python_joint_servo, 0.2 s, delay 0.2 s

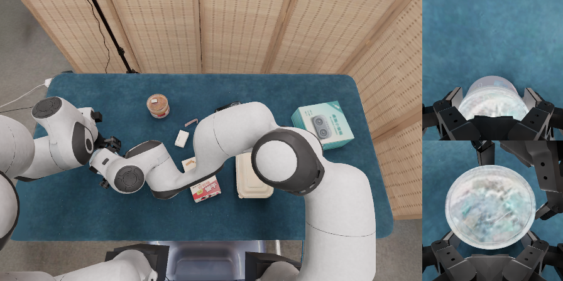R joints 6 66 56 -106 -113 149 24, 341 370 28, 27 50 -82, 87 -49 -1, 85. L joints 20 8 1 -152 0 160 -37, 392 406 57, 0 0 -100, 24 -97 0, 85. Camera 146 3 855, 37 2 -93, 7 -100 1
right.servo_j([0.109, 1.152, 0.975, -1.842, -1.969, 2.604, 0.427])
right.gripper.move(0.085)
left.servo_j([0.356, 0.139, 0.021, -2.655, -0.007, 2.796, -0.650])
left.gripper.move(0.085)

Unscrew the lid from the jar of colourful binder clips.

right.servo_j([0.117, 1.156, 0.971, -1.823, -1.952, 2.602, 0.407])
right.gripper.move(0.076)
left.servo_j([0.350, 0.130, 0.024, -2.676, -0.006, 2.808, -0.671])
left.gripper.move(0.078)
